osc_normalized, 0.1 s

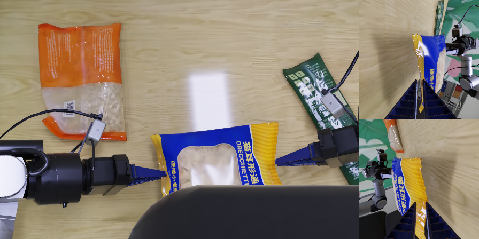R 223 -177 76, -10 89 -44, -9 -44 -89, 19. L 199 59 80, 11 -90 -42, 19 -40 90, 12. Camera 142 22 870, 20 0 -98, -1 -100 0

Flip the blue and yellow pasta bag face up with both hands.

[0.000, 0.001, -0.063, -0.037, -0.042, 0.018, 1.00, -0.001, 0.000, -0.061, 0.036, -0.039, -0.021, 1.00]
